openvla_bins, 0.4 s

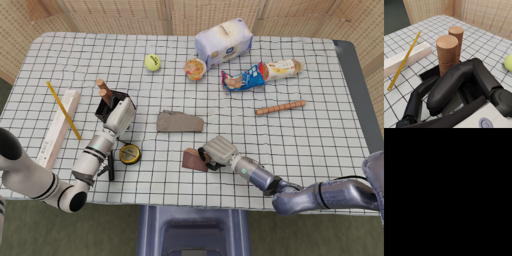R 48 124 737, -51 59 63, -55 -78 29, 11, tips -5 95 111, -20 108 139, -22 77 84, -37 81 73, -51 82 59. L -263 -78 674, -56 -40 72, 75 -61 24, 22, tips -4 93 120, 16 115 145, 16 79 82, 31 83 70, 47 86 60. Camera 739, -1 -36 -93

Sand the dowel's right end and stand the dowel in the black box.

128 128 128 128 128 128 26 128 128 128 128 128 128 128 128 128 128 128 128 128 128 128 128 130 133 129 129 128 125 129 124 134 128 136 130 128 128 128 128 128 128 128 128 128
